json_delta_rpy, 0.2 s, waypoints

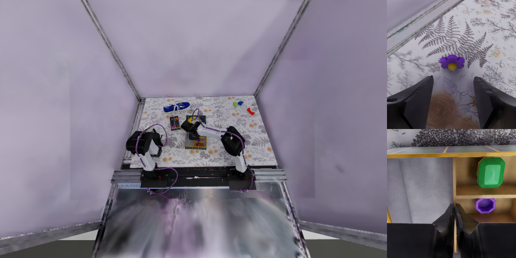R 276 22 45, 42 -1 -91, -6 -100 -2, 3. L 316 393 36, 73 66 -21, 67 -74 0, 49. Camera -169 10 958, 50 2 -86, 0 -100 -2

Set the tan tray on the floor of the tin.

{"right": {"position": {"x": -6.9, "y": -3.9, "z": -8.7}, "rotation": {"roll": 0.1, "pitch": 0.3, "yaw": 0.2}, "grip": 0.00}, "left": {"position": {"x": -0.2, "y": 0.0, "z": -0.1}, "rotation": {"roll": 0.0, "pitch": 0.1, "yaw": 0.0}, "grip": 0.59}}
